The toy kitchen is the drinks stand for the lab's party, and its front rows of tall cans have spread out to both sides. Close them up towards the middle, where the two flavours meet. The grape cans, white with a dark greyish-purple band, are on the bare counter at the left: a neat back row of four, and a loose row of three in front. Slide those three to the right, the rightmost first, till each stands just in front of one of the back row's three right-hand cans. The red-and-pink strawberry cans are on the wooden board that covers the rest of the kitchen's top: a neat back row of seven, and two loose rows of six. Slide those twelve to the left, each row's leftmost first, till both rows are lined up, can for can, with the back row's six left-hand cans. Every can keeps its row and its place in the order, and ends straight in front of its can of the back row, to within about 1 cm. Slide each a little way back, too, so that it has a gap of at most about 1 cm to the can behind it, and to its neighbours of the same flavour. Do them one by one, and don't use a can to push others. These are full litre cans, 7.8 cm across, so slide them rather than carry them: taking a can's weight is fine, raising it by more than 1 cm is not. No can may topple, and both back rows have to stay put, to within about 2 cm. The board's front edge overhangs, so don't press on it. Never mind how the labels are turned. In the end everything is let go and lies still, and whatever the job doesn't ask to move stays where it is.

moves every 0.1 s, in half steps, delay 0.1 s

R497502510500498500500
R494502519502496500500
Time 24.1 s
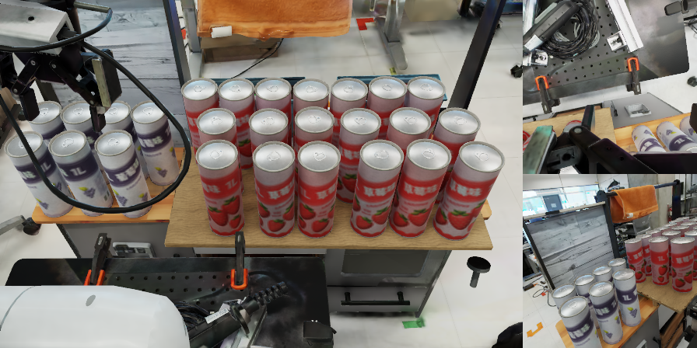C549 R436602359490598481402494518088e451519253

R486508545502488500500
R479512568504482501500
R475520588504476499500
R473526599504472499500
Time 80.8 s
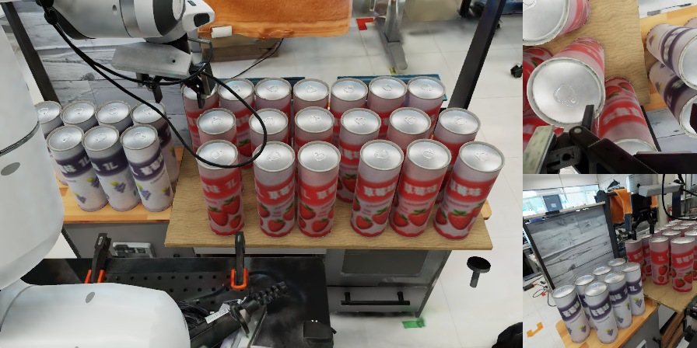C549 R456655433500600502403499523089e452527330

R556536471494538499500
R554536471494538499500
R540536473494528499500
R536536474494526499500
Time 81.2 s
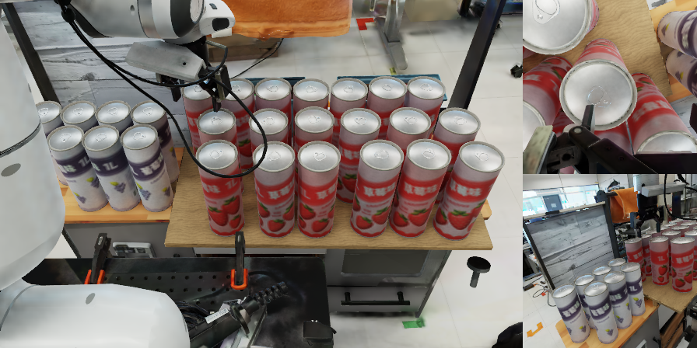C549 R464655432500600502408499539089e454527330

R532538474494528499500
R532538474494528499500
R532538474494526499500
R525538475494522499500
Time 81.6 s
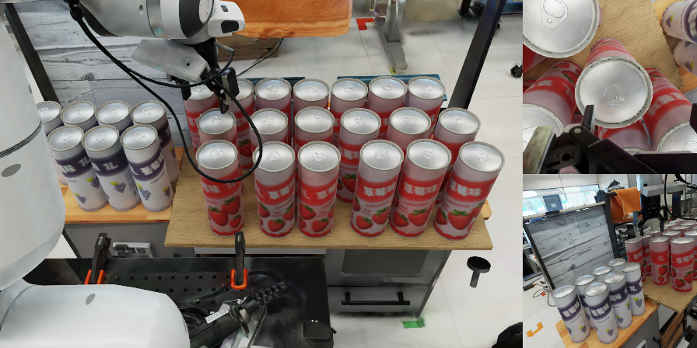C549 R468655432500600502413499549089e455527330

R523540475494526499500
R523540477494532499500
R523540477494532499500
R519540476494532499500
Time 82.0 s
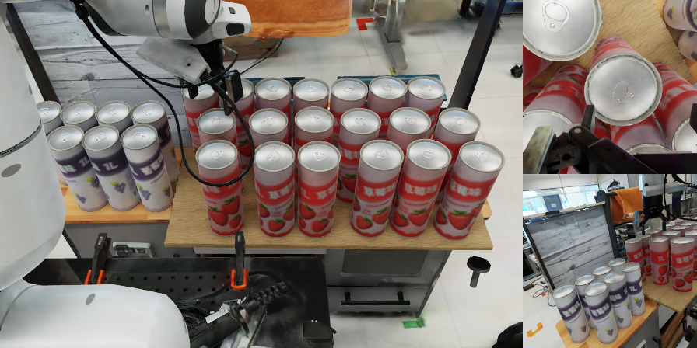C549 R471655432499600502419498558089e455527330

R515540478494532499500
R511540477494528499500
R507542477494522499500
R507542477494514497500
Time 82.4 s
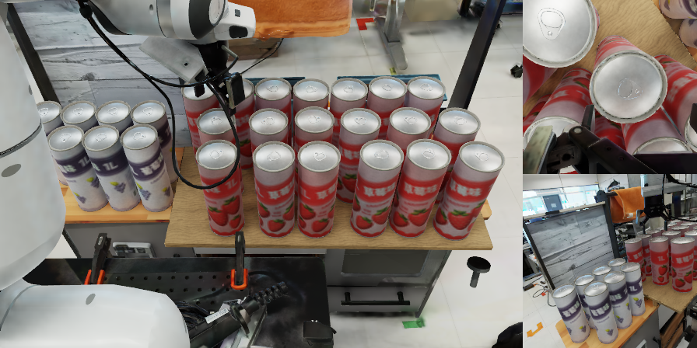C549 R472655431499600502427498568089e455527330

R505542476494510497500
R505540478494508497500
R505540478494506497500
R506536481494504497500
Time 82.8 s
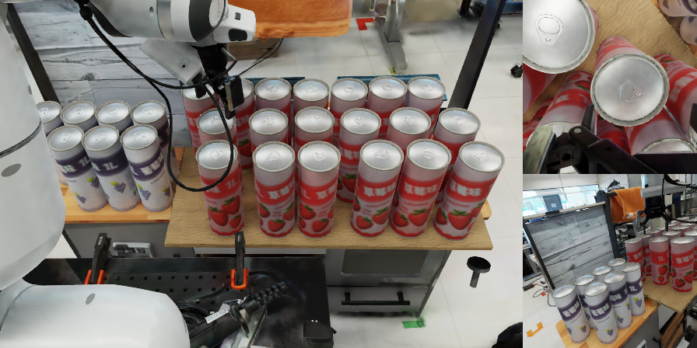C549 R472655431499600502429498571089e455527330

R505526489
R504514497
R504502501
R504496502
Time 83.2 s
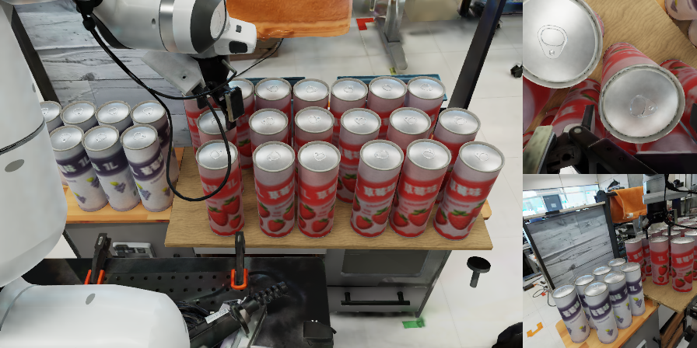C549 R473660428500600500431500572089e455528332

R502494502
R502494502
R500494502
R500494502
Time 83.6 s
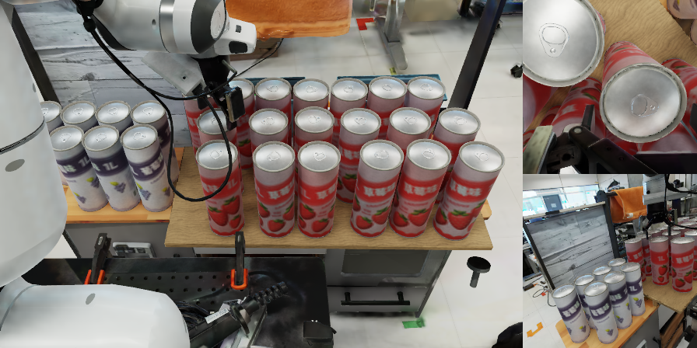C549 R473660428500600500431500572089e455528332

R500496502
hold
hold
hold
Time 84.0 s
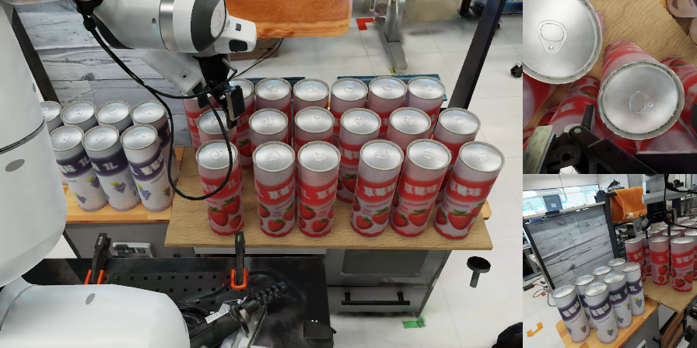C549 R473660429500600500430500572089e455528332

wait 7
R497502496
R495504495
R496508498
R496512498
R496516498
R496522498
R496528498
R496532498
R496530499
R496530501
R496530503
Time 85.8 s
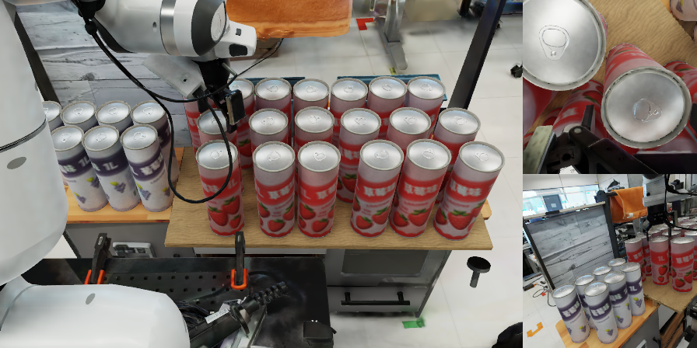C549 R473662428500600498430502572089e455529333

R495528505
R495528505
R495530505
R495528505
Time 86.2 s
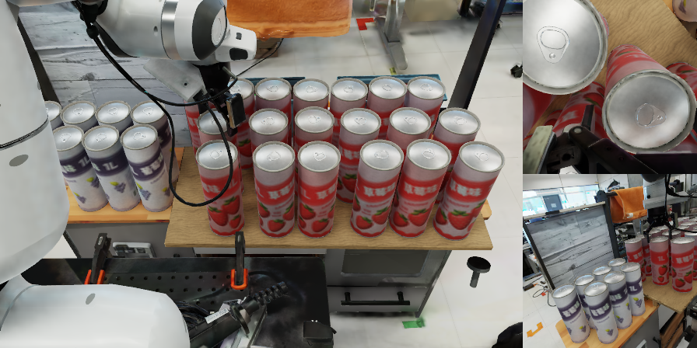C549 R473664427501600498430502572089e455529334

R495526505
R493522505
R493518505
R493516505
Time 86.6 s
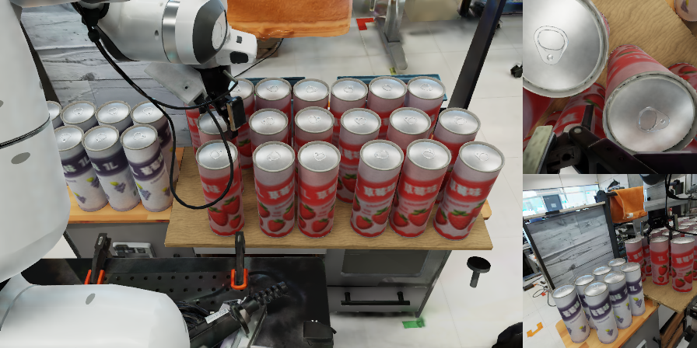C549 R473666427501600498430502572089e455530335

R493514505
R493514505
R494514503
R496510501
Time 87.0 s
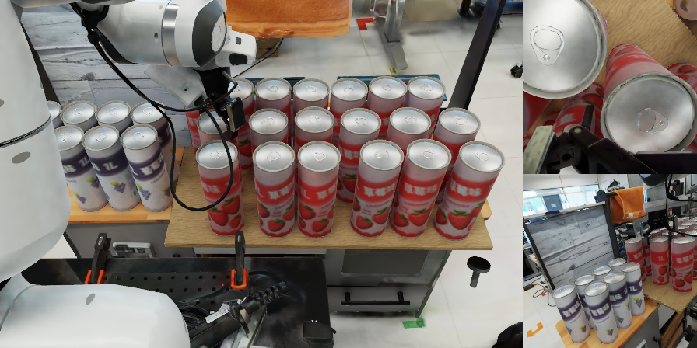C549 R473667428501600499430502572089e455530335

R498506502
hold
hold
hold
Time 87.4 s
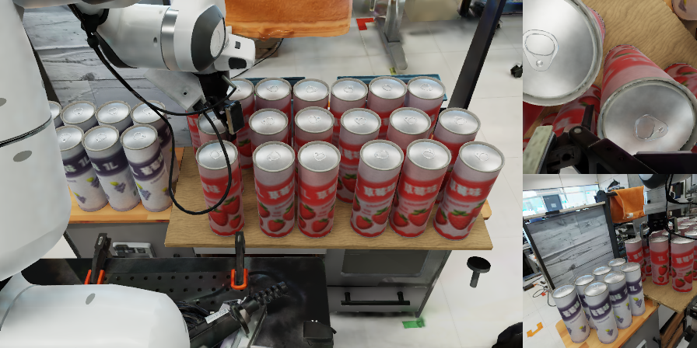C549 R472668428501600500431501572089e455531336

hold
hold
hold
hold
hold
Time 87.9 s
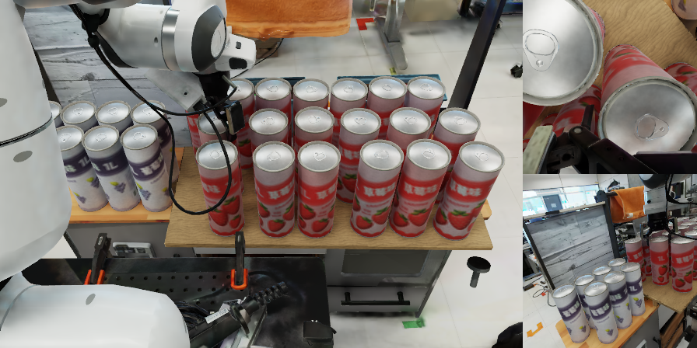C549 R473668428500600500431500572089e455531336

hold
hold
hold
hold
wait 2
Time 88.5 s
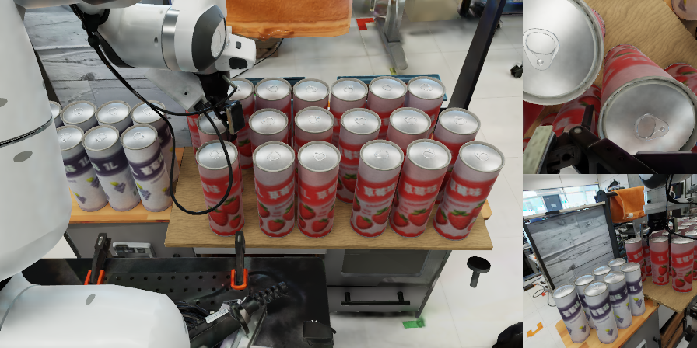C549 R473668428500600500431500572089e455531336

R500498500500500500482
R498500500500500500482
R498496498500500500485
R498492498500500500492
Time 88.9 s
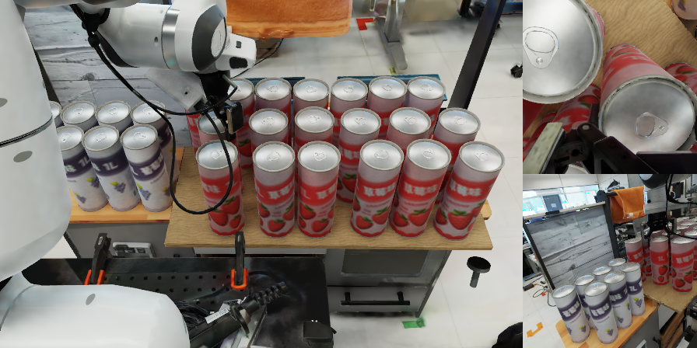C549 R473668428500600500430500572079e455531336

R498490498500500500492
R498488498500500500492
R498486498
R498486498
R498486498
R498486498
R498486498
R498488498
R498488498
R498488498
R498490498
R500492500
R500492502
R500494502
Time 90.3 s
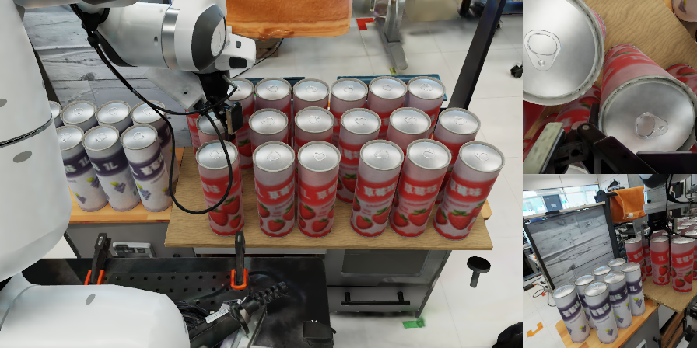C549 R473668428500600499430501572079e455531336

R502496502
R500496502
R502496502
R501496504
R501496504
R502496502
R502498502
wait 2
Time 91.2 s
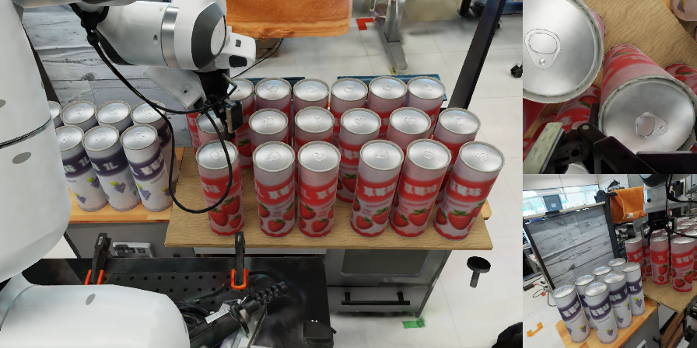C549 R473667428500600500430500572079e455530335

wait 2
R496502503
R489504507
R474506513
R463508520
R455506525
R456506527
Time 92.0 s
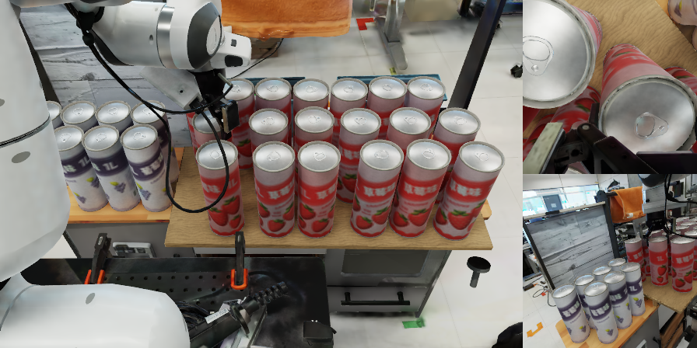C549 R470667428500600500429500571079e454530335

R464506528
R472506527
R481506526
R483508526
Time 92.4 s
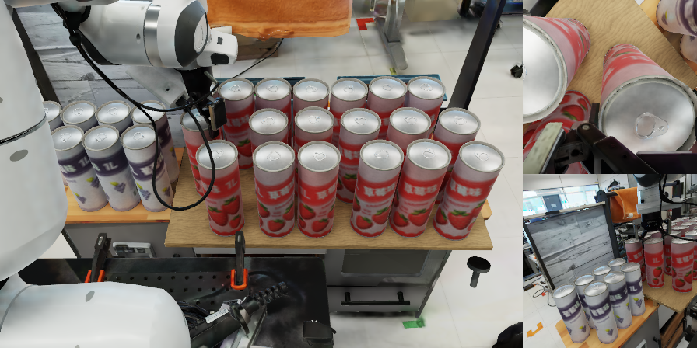C549 R464667429500600500429500570079e453530335

R487510525
R487510523
R485510522
R489512521
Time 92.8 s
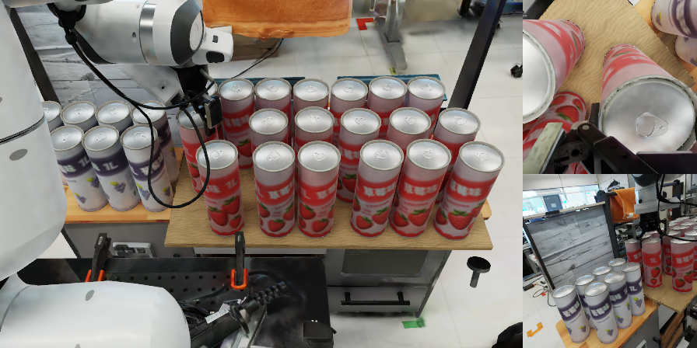C549 R462666430500600501429499570079e452530335

R491512521
R494512519
R498514518
R498516516
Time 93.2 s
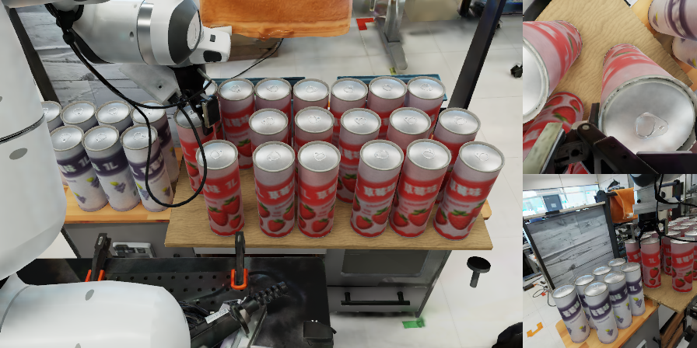C549 R461666431500600501429499570079e452531336

R498516516
R498516514
R498512512
R498508512
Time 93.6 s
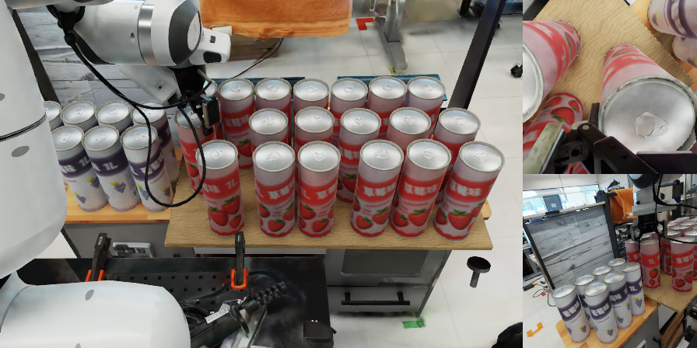C549 R461667432500600501430499571079e452531337

R499506510
R499506510
R499506508
R499506506
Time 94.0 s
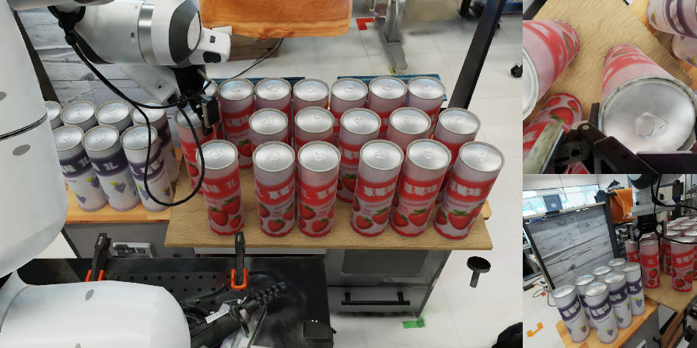C549 R461668433500600500430500572079e452532337

R500504502
hold
hold
hold
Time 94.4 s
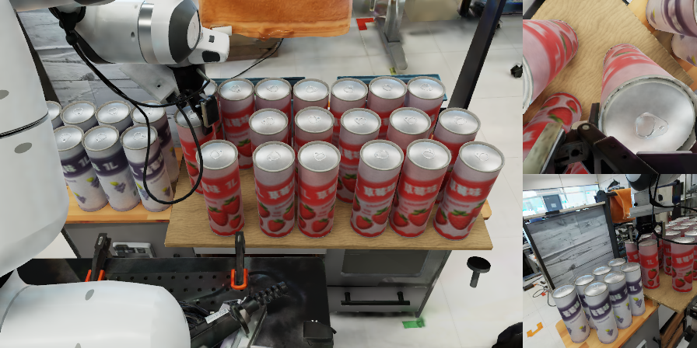C549 R460668433500600500431500572079e451533338

hold
R502500498500500500514
R502498498500500500509
R502496498500500500509
R501500492
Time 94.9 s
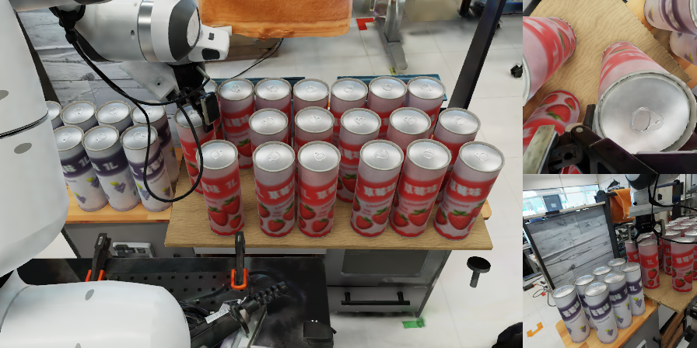C549 R460666435500600501430500572087e451532338

R502500482
R502496482
R502486482
R502476482
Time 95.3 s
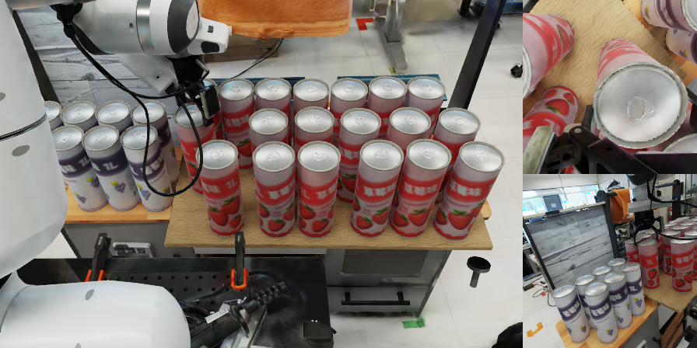C549 R460663435500600502430499572088e452531336

R500470482
R501468480
R519480474
R538490471
